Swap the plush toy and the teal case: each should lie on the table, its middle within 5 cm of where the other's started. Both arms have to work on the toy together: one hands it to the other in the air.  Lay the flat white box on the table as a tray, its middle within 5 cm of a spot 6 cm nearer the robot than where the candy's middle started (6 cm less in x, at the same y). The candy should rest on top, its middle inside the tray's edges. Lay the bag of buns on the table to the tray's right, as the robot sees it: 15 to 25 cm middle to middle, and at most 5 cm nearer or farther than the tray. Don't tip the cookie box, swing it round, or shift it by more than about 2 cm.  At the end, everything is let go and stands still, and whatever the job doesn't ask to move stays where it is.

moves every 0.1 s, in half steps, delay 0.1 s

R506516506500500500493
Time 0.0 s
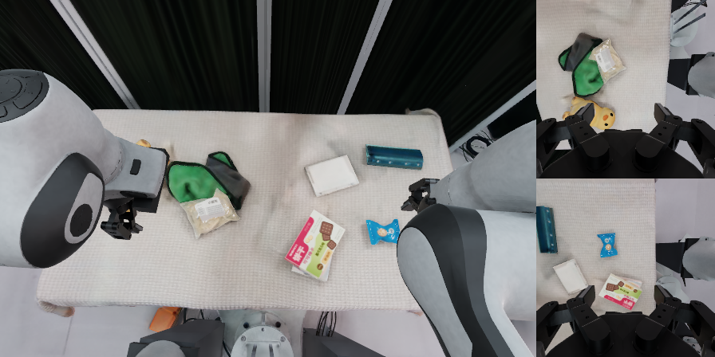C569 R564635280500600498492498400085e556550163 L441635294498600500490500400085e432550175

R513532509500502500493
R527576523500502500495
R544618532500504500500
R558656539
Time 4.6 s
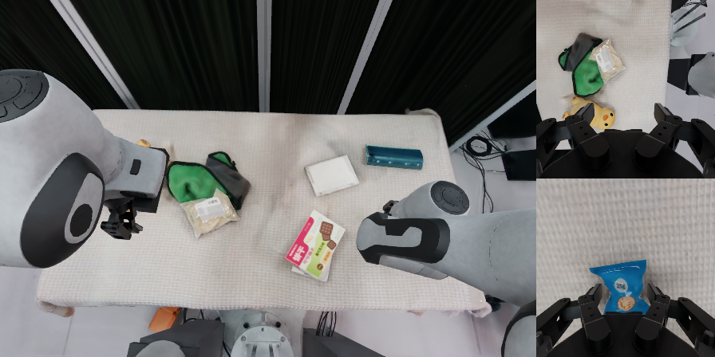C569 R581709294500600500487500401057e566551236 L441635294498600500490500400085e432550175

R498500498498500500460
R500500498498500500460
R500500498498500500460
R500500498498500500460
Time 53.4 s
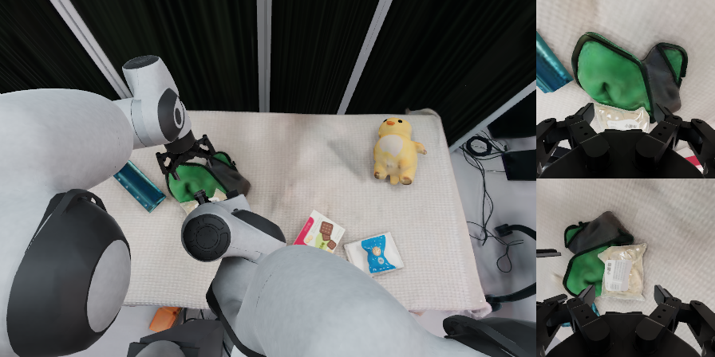C569 R463687302484593533538537415085e529552225 L449691333513595471591501542085e443557257

R501512514 L500496496
R499514512 L500494498
R499512510 L500494498
R498512508 L500496498
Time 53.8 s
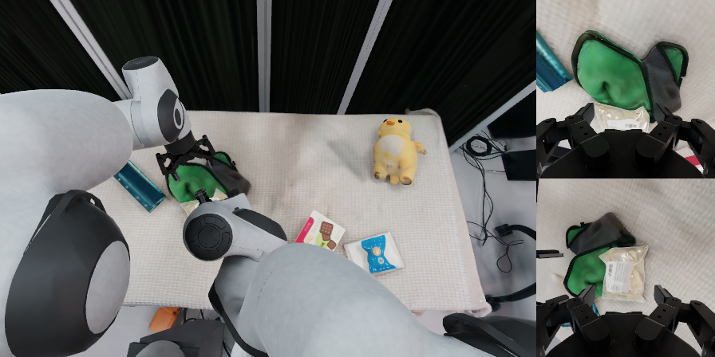C569 R464687303484593534540537416085e529553226 L449690333513595471591500542085e442557256

R498508506
R498502504
hold
hold
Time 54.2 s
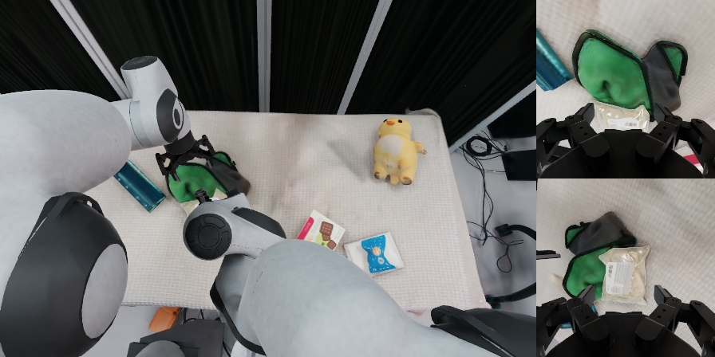C569 R463689303484593534540537416085e528554227 L449690332513595471591500542085e442556256

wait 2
R502498496
R500498496
R500498496
R500498496
R500498496
R498514500500500502500 L502516500500500500460
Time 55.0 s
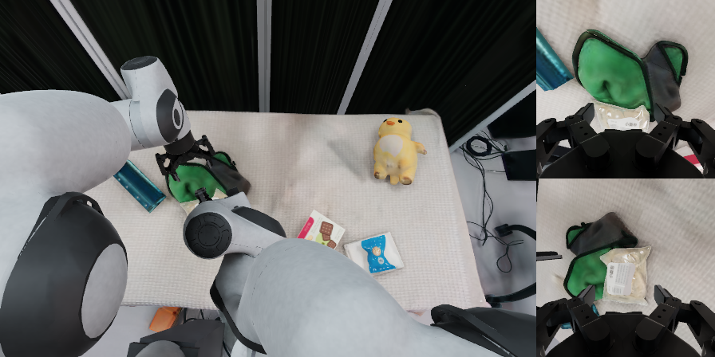C569 R463688304484593534539538416085e527554227 L449690332513595471591500542085e442557256

R496530506502502502500 L502532496500502500460
R495552510504502502500 L504550492500502500460
R495572516506502502500 L505564490500502500469
R491576519506502500500 L505568490500502500479
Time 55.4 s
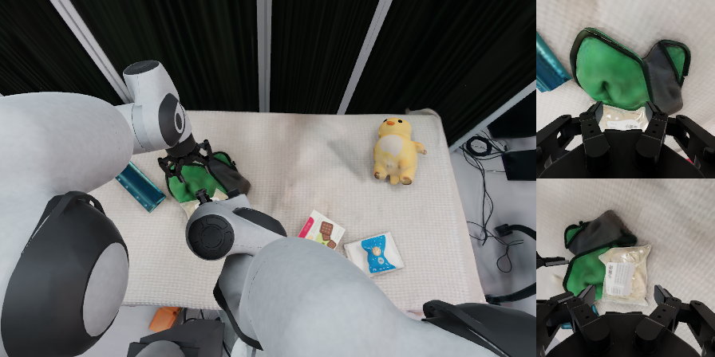C569 R463692304483592535538539416085e524556228 L450694331513595472591500542051e443557257

R487570519 L505566490500502500489
R485560521 L506560492
R485552521 L506556492
R487542523502498498500 L506552492
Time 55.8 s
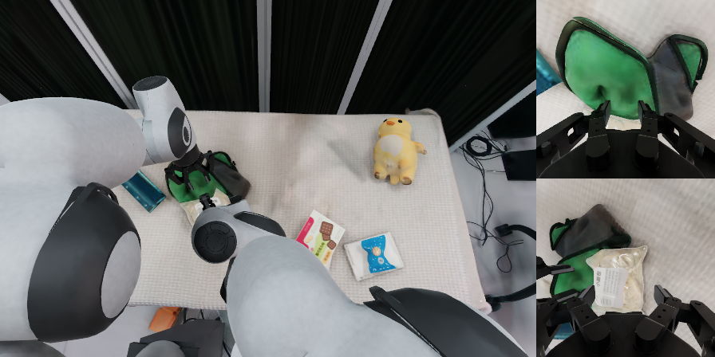C569 R463702304483592535537539416085e517561231 L451702329512595472590501543040e444560260

R489536521500500496500 L506548494
R489528521496500496500 L504536496
R491522519492500494500 L502524500
R495520520490500493500 L500516504
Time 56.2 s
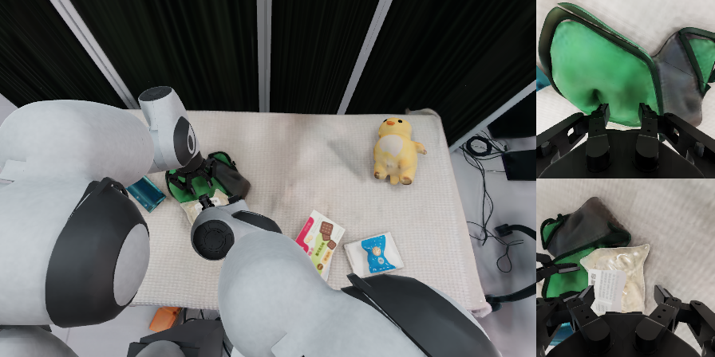C569 R461705306483593534537537415085e516564234 L451706328512595472590501543040e444561262

R499518518489498491500 L500512504
R501518516489496491500 L500512504
R503520512487496489500 L500512504
R502518508491496490500 L500512504
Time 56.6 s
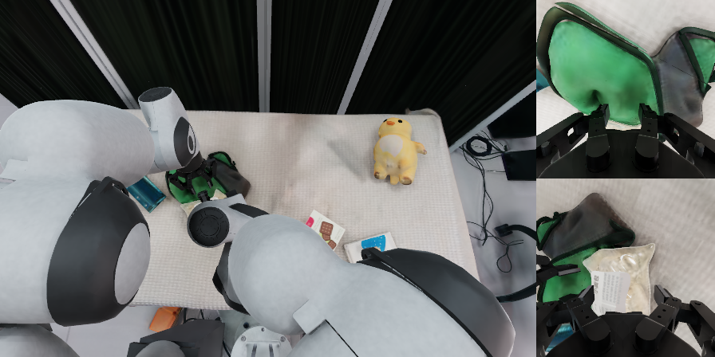C569 R461706308485595529538533413085e519565239 L451707328513595472591500542040e444562262

R502516506494498492500 L500510504
R502516502496498494500 L500508504
R502516502496498494500 L500508504
R502510502504498498500 L500506504
